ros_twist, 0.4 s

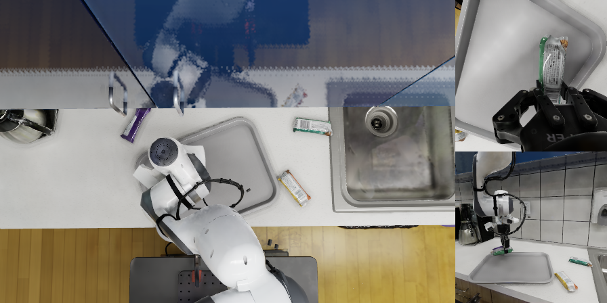R 479 125 74, -2 -1 -100, 66 75 -2, 37. Camera 360 -14 1414, 12 -1 -99, 0 -100 1

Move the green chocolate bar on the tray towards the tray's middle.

twist: {linear: {x: -0.030, y: -0.086, z: -0.026}, angular: {x: 0.02, y: -0.01, z: 1.29}}
gripper: {position: 0.000}
